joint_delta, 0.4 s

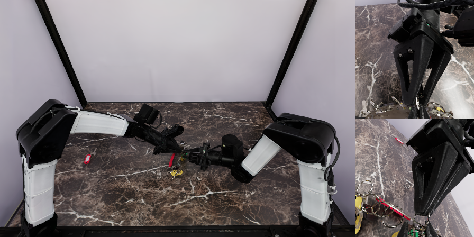R joints 45 116 36 70 -30 -51, 283 -34 79, 31 94 -16, 71 -11 70, 20. L joints -40 115 75 -10 48 41, 287 -4 95, -16 -85 -50, -98 18 2, 2. Camera -171 2 656, 76 0 -65, -1 -100 0

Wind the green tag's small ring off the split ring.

R509509484537513468498 L501502502494500504498
